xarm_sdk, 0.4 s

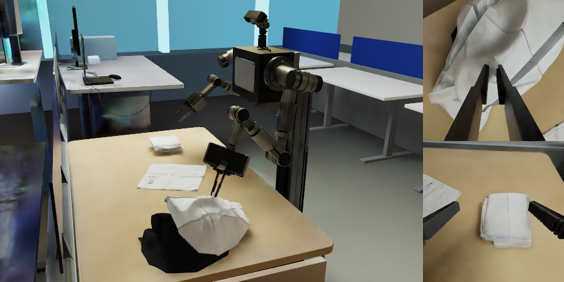R 393 -400 205, 79 -1 -62, 1 -100 3, 92. L 530 500 176, 41 13 -90, 72 -65 24, 10. Base. Head 0 50. Camera 1024 1718 862, -34 -87 -34, -93 37 0
right.set_servo_cartesian([393.5, -400.2, 205.5, 177.3, -51.9, 3.0])
right.set_gripper_position(850)
left.set_servo_cartesian([530.3, 499.5, 176.4, 165.2, -21.4, 53.8])
left.set_gripper_position(89)
base.move(0.0, 0.0, 0.0)
head.move(0.0, 49.9)

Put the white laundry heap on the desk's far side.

right.set_servo_cartesian([393.4, -400.2, 205.3, 177.2, -51.8, 3.0])
left.set_servo_cartesian([539.8, 487.1, 248.6, 165.8, -22.2, 52.6])
left.set_gripper_position(0)
